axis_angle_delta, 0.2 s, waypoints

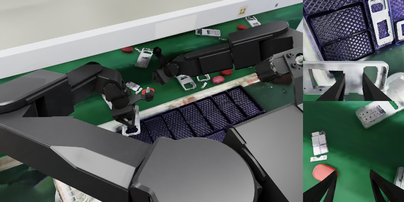R 583 -18 63, 57 24 -79, 38 -92 0, 56. L 367 183 117, -26 -20 -95, -93 30 20, 26. Camera -59 288 747, 59 -25 -77, -39 -92 0

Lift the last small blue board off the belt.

right position: 0.1 0.8 0.5; rotation: 0.13 -0.62 0.78 1.7; gripper: 5.8
left position: 3.1 1.5 -0.7; rotation: 0.27 -0.60 0.75 3.3; gripper: 2.1
